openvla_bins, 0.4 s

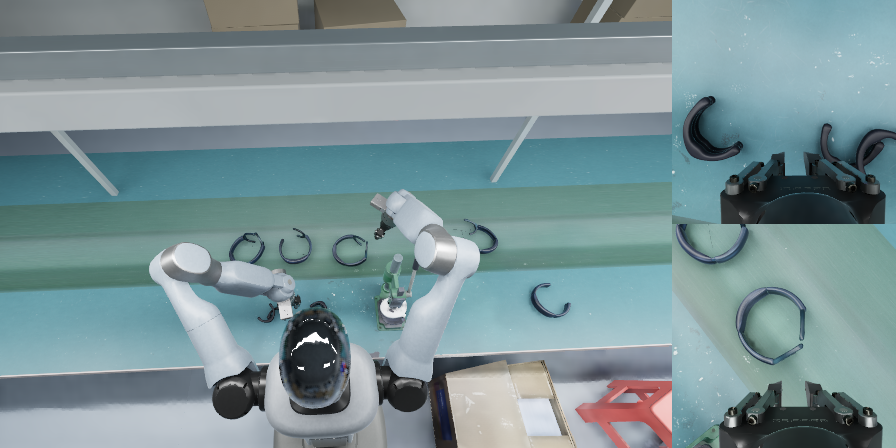R 173 50 1305, -13 39 91, 59 -71 39, 25. L -180 353 1320, 3 47 88, -97 21 -8, 21. Camera 1360, 0 -55 -84

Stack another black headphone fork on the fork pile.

128 128 128 128 128 128 64 99 135 127 125 137 155 49
